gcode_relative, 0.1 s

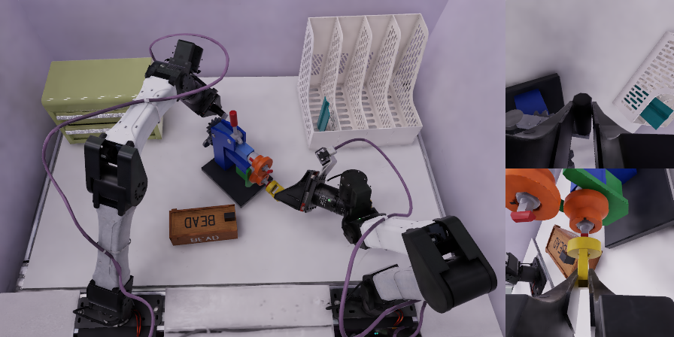R 250 -89 113, 52 83 -21, 43 -47 -77, 9. L 502 79 154, 47 -24 -85, 58 -64 50, 19. Camera -165 16 952, 51 -4 -86, -4 -100 2

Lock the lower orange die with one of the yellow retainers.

T1 G91 G1 X0.5 Y0.3 Z0.3 A0.0 B0.0 C0.0 S0.0
T2 G91 G1 X0.0 Y0.0 Z0.0 A0.0 B0.0 C0.0 S0.0
